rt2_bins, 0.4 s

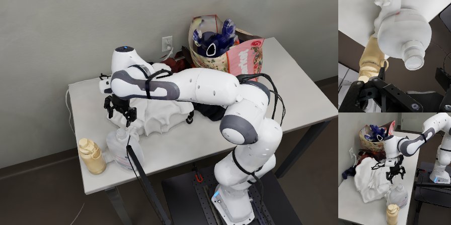R 354 428 343, -23 25 -94, -74 -67 0, 88. Camera -337 422 1329, 55 -18 -81, -31 -95 0

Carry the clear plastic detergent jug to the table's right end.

0 127 128 128 128 128 129 1
